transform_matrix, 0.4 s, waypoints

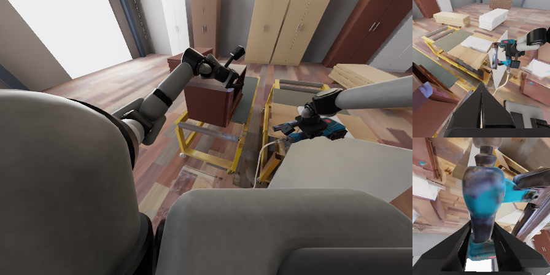R 448 -414 273, 0 -48 -88, 100 5 -2, 38. L 597 -94 450, 15 -87 -47, -99 -17 1, 0. Base. Camera 60 60 667, 69 2 -72, 0 -100 -2
right matrix: -0.051 0.999 0.003 0.448 0.876 0.046 -0.479 -0.414 -0.479 -0.022 -0.878 0.273; gripper: 0.038
left matrix: 0.086 -0.985 0.149 0.597 -0.462 -0.172 -0.870 -0.094 0.883 0.006 -0.470 0.450; gripper: 0.000
base: 0.000 0.000 0.000

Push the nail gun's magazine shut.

right matrix: -0.103 0.995 0.006 0.501 0.940 0.100 -0.326 -0.363 -0.325 -0.028 -0.945 0.403; gripper: 0.000
left matrix: 0.088 -0.985 0.148 0.606 -0.459 -0.172 -0.871 -0.105 0.884 0.009 -0.468 0.487
